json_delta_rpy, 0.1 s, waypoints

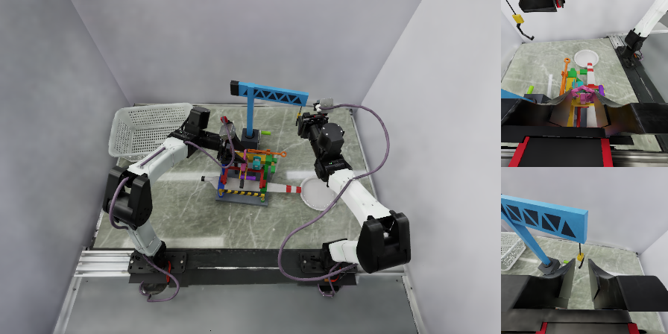R 440 -210 296, 98 18 -2, 18 -98 1, 28. L 328 4 220, -13 -97 -21, -99 13 1, 45. Camera -150 -2 952, 50 -2 -86, 0 -100 2

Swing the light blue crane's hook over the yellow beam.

{"right": {"position": {"x": -1.8, "y": 2.6, "z": 3.6}, "rotation": {"roll": 0.4, "pitch": -0.6, "yaw": 0.7}, "grip": 0.34}, "left": {"position": {"x": -0.1, "y": 0.1, "z": -0.1}, "rotation": {"roll": -0.5, "pitch": 0.2, "yaw": 0.0}, "grip": 0.00}}
